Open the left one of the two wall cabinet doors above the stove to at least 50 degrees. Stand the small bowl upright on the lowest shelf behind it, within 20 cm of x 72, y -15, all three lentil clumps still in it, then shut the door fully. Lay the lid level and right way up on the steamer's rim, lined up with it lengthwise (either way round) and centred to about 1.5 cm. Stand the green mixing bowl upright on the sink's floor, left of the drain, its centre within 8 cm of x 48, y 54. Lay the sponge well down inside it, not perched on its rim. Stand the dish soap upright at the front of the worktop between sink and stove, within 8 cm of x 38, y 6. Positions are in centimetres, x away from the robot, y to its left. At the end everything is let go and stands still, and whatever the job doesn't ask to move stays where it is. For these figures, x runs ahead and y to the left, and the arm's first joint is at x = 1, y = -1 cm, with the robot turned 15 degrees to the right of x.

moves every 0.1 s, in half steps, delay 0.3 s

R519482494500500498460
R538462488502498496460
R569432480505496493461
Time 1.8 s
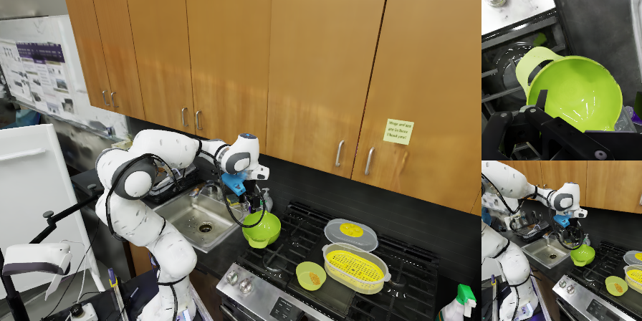C525 R505677493500600507446495584088e417587410

R592408471505494489472
R607392463503494488482
R614386459503494488492
R616386460501494490500
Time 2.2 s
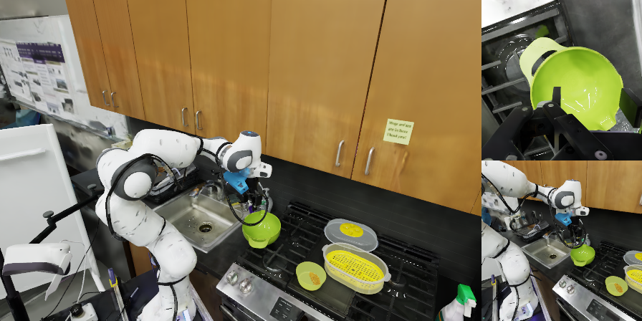C525 R512670492504599510445494583053e417587410

R618388460501492490500
R620388460501492490500
R619388462501492490500
R619388462499492490500
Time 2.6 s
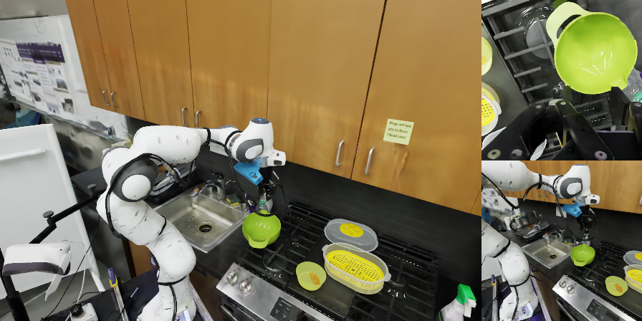C525 R528653487511598515443494582045e420587411

R619388462499492490500
R621388462499492490500
R621388462501492490500
R623388465501492490500
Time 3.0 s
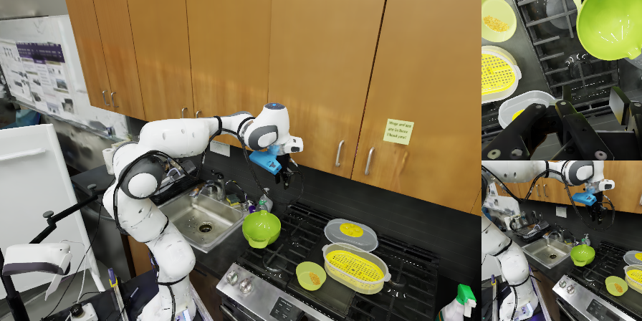C525 R544637482518597519440495580045e427585414

R621386466503492490500
R618388472503492492500
R616390474503492492500
R605404479503492494500
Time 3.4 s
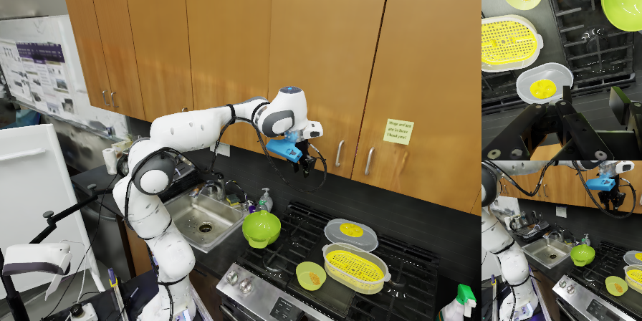C525 R561620476525594522438498578045e436584419

R593418483503494494500
R566448490500494498500
R541470497
R520484500
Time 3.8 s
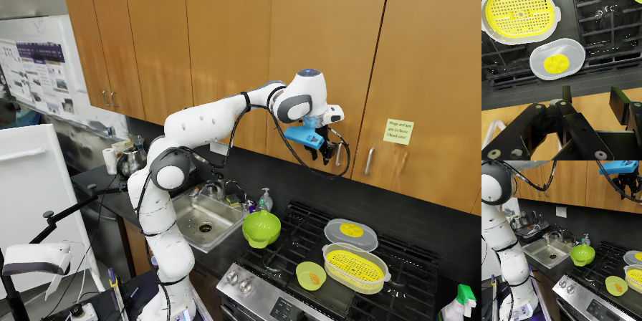C525 R575606472529592525436499577045e446585424

R510490501
R504492498
R502494496
R502496496
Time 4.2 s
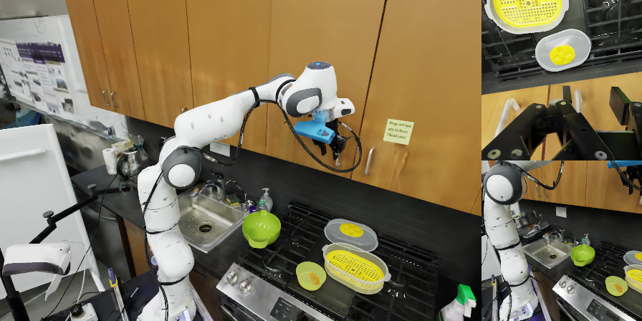C525 R580603472530592525436500576045e453586427

R502498496
hold
hold
hold
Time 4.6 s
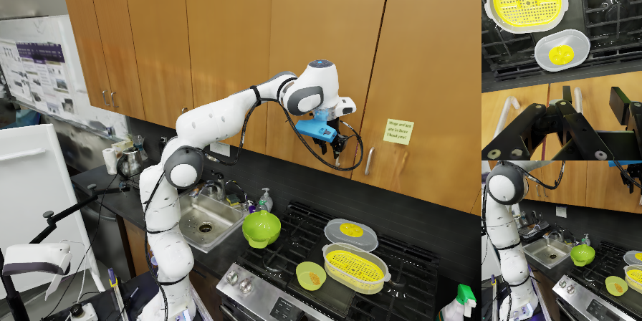C525 R580602471529592525435500576045e454586428

hold
hold
hold
R507500507
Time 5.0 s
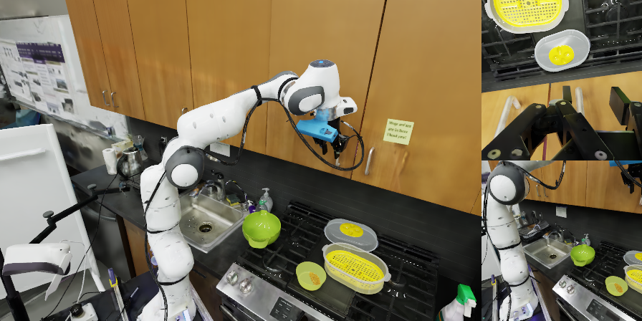C525 R581602472528593525434500575045e455586428

R515500512
R528502521
R535502526
R532502520
R532500518
R530498516
R526496515
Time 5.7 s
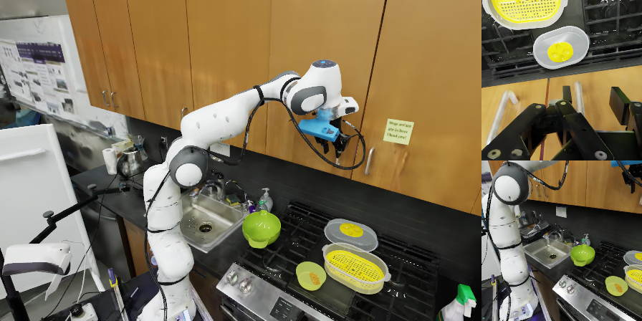C525 R584602475528592526434499575045e458587430

R525496513
R523498513
R521498511
R521498511
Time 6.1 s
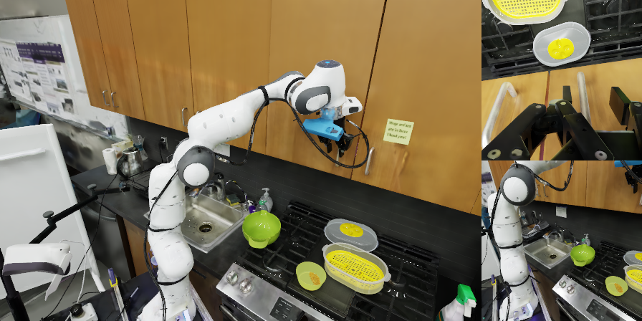C525 R587602477528592525434500575045e462589432

R517496508
R511496505
R508496503
R504496500500502500460
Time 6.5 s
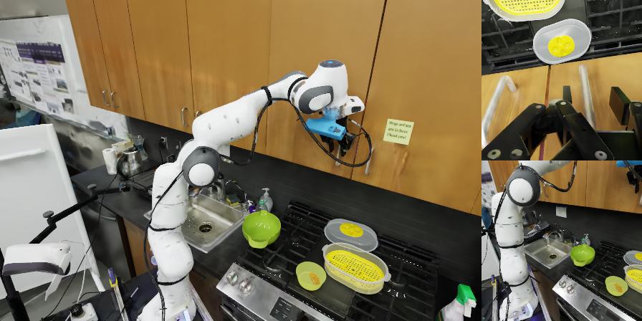C525 R590602479528593525434500575045e465590434

R504498500500502500460
R502498500500502500460
R502500500500502500470
R502500500500502500481
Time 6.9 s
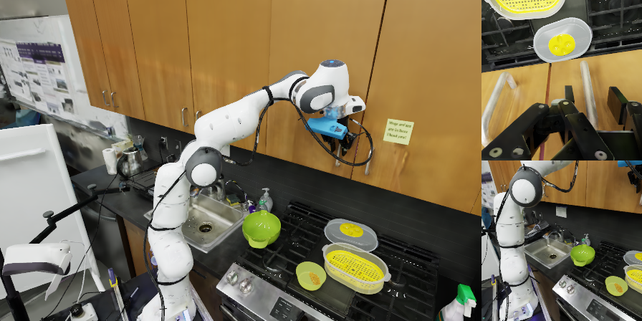C525 R590602479528593525434500575031e467591435

R500500502500502500490
R500500502500502500490
R489500491500508500490
R476500481500512500490
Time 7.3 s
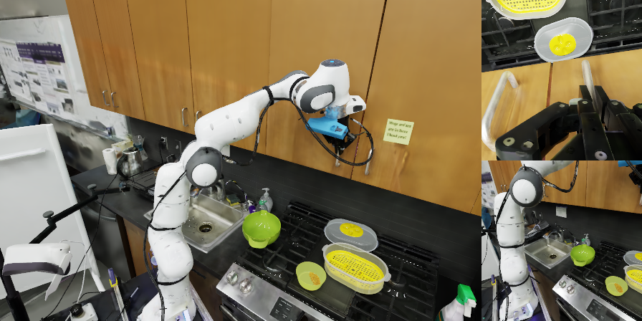C525 R591602479528593525434500575011e466590434

R458500463500520500490
R440500446500528500490
R423500436500532498490
R414500431502536498490
R408500432502536496490
R403500434503536494490
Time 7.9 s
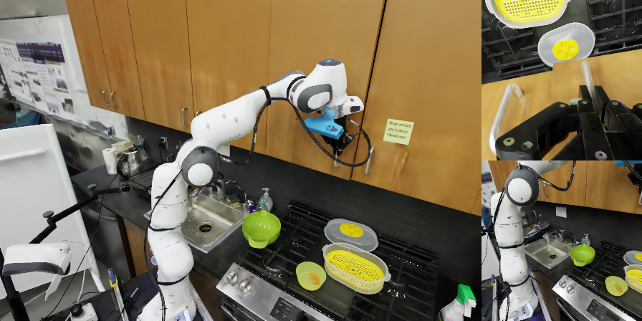C525 R586602474529593521441500581011e461588432

R403500440503534492490
R400500444503534492490
R399498449503534492490
R397498453501534492490
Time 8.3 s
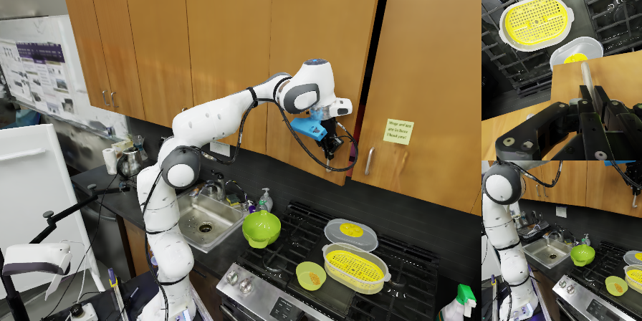C525 R575602465531594516456500590011e448585425

R396498459501532490490
R396498463501532490490
R393498467501532490490
R393498471501532490490
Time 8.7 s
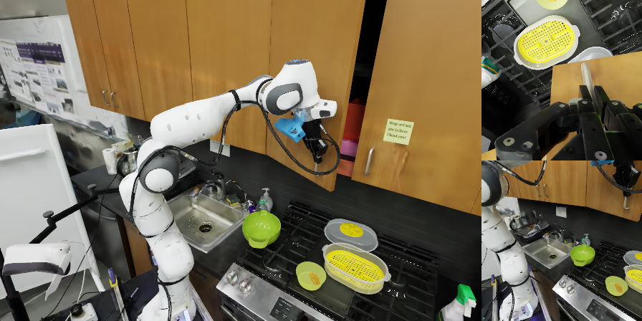C525 R563602458533594510472500596011e435584418

R390498477501530492490
R390498480501530492490
R389498484499530492490
R388498490499530492490
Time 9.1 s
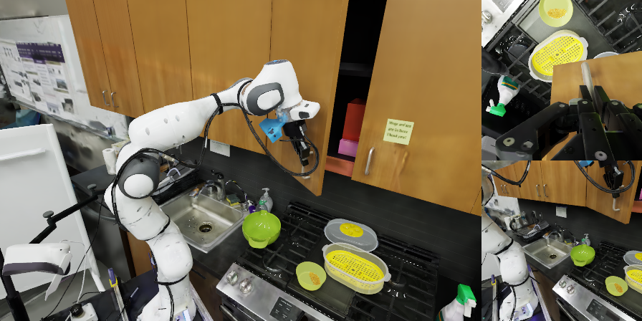C525 R550602454534594504488500599011e423586414

R388498494499530492490
R389498499499530492490
R391498505499530492490
R392498509499528492490
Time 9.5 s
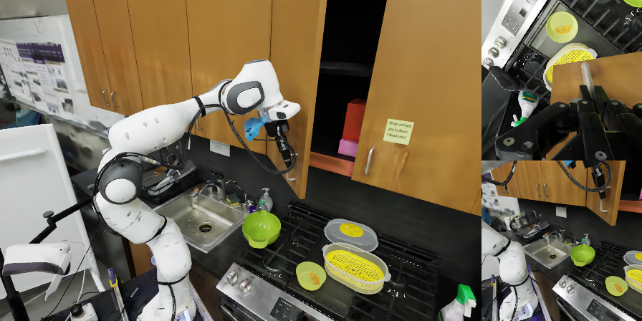C525 R535602451534594498505500600011e412589411

R394498513499528492490
R395496517497526492490
R397496522497526492490
R400496526499526492490
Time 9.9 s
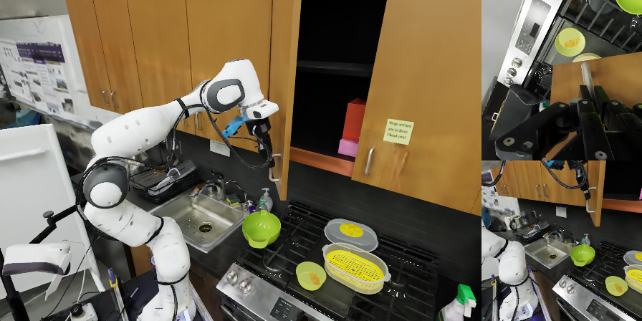C525 R521602451533594493522500598011e402592411

R404496531499526492490
R405496533499526492490
R409496537499526492490
R417496538499524492490
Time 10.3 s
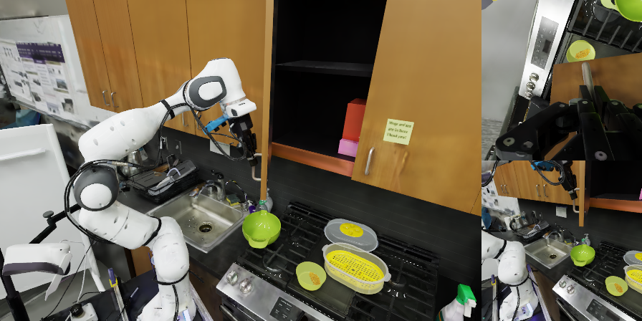C525 R506602454532594486537501593011e395596412

R438496531501518492490
R448496528501514494490
R459496523500512496490
R463496522500512496490
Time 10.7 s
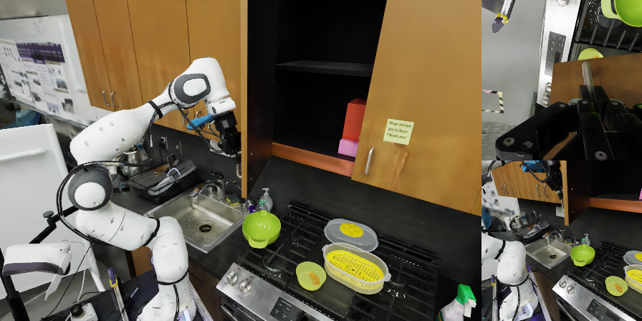C525 R493602459531593481550501587011e390599414

R467496520500512496490
R476496515500508496490
R480496514500506496490
R482496512500506496490
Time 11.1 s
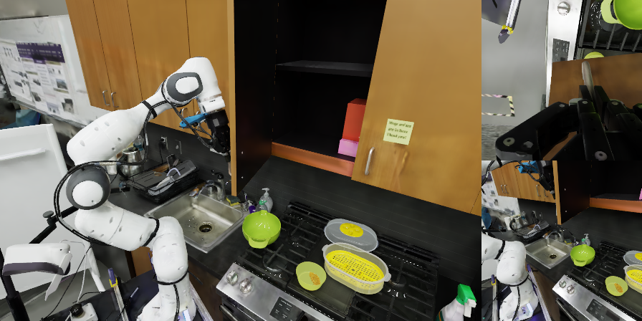C525 R488602462530593479556501583011e388600415

R482496512500506496490
R480496512500506496490
R480496512498506496490
R485496510
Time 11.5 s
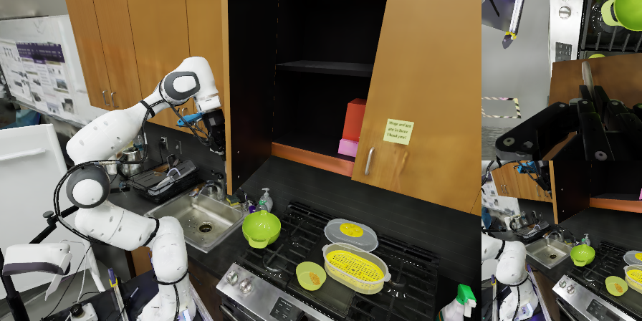C525 R485602463529593478559501581011e387600417

R489496507
R494496503
R498496502
R498496502
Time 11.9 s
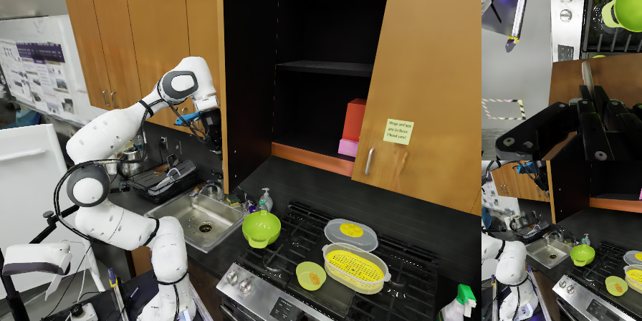C525 R483602465529593477561501579011e387601418

hold
hold
hold
R502496498
